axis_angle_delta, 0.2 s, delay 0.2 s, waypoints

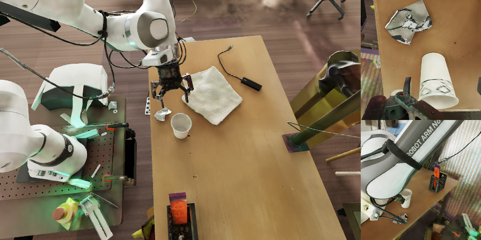R 446 133 197, 11 -57 -82, 97 22 -2, 88. Camera 448 -244 825, 2 45 -89, 100 -6 -1

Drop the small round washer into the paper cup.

position: -11.0 0.7 -1.0; rotation: 0.92 0.29 0.27 40.6; gripper: 4.5
